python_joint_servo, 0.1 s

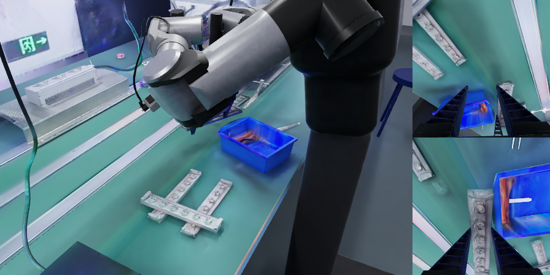R joints -60 -41 60 -108 -61 89 101, 317 -75 101, 0 0 -100, -89 45 0, 39. L joints -51 42 -43 -108 62 96 -32, 340 104 132, 3 -8 -100, 86 -51 7, 57. Camera -112 823 614, 41 -75 -52, -88 -48 0
right.servo_j([-1.039, -0.709, 1.041, -1.881, -1.061, 1.547, 1.763])
right.gripper.move(0.039)
left.servo_j([-0.886, 0.738, -0.744, -1.879, 1.088, 1.678, -0.553])
left.gripper.move(0.057)

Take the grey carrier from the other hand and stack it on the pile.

right.servo_j([-1.069, -0.652, 1.048, -1.818, -1.059, 1.550, 1.756])
right.gripper.move(0.000)
left.servo_j([-0.926, 0.691, -0.740, -1.767, 1.126, 1.662, -0.539])
left.gripper.move(0.058)
